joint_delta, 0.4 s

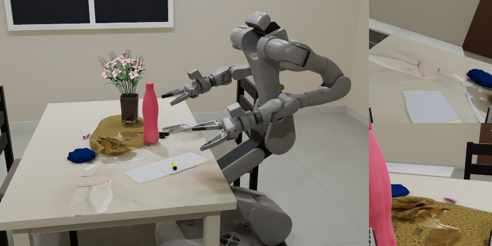R joints -147 6 25 -156 18 -7 18, 329 -314 171, 96 5 -29, 5 -100 1, 119. L joints 141 -6 -7 -160 -16 21 -15, 361 190 157, 93 -19 -31, -10 -96 28, 119. Camera 964 1689 811, -32 -88 -34, -94 34 0

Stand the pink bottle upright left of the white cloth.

R480479569540569534549499 L399620574555578493450499
